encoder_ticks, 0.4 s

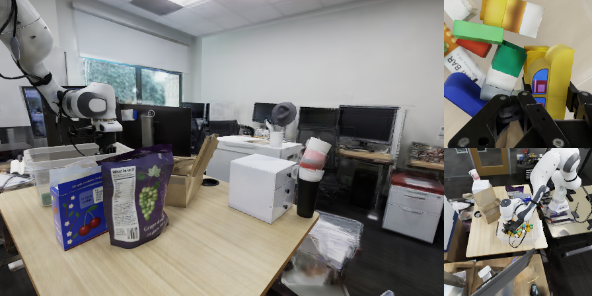R joints 39 27 -14 -114 10 140 70, 551 268 54, 0 0 -100, 77 64 0, 40. Camera 126 -591 351, 80 56 -21, 58 -82 4
2496,2352,1891,754,2164,3646,2846,40

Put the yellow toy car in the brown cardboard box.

2501,2319,1883,756,2151,3612,2854,0
